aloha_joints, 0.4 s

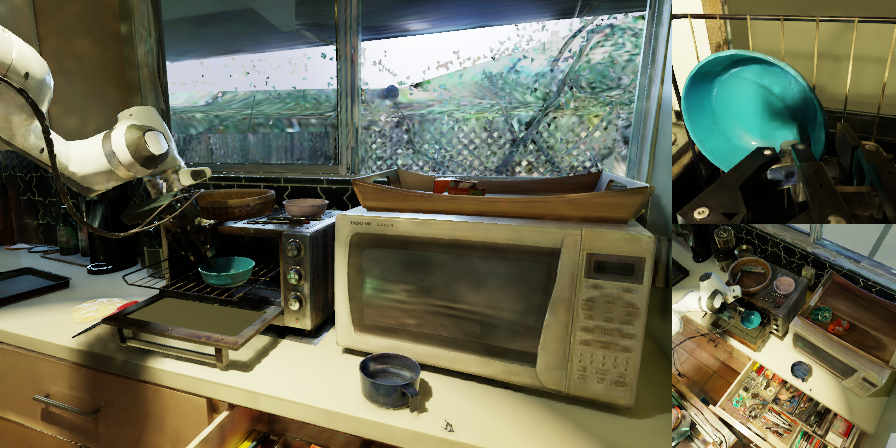R joints 8 11 4 -104 -22 125 16, 658 77 184, 22 -25 -94, -9 96 -27, 27. Camera 25 -605 436, 86 48 -19, 48 -88 -1
[0.144, 0.191, 0.068, -1.812, -0.381, 2.175, 0.271, 0.30]

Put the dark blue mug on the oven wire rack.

[0.142, 0.146, 0.068, -1.795, -0.356, 2.115, 0.247, 0.30]
